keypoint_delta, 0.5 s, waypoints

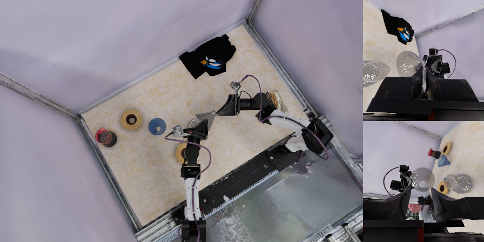R 178 1193 279, -100 0 -2, -1 96 29, 61. L 103 1166 229, 18 6 98, 41 -91 -2, 5. Camera 1441, 0 98 20, 100 0 0

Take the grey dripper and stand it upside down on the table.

R487502502500504510501496505 L500500500498505500502495500
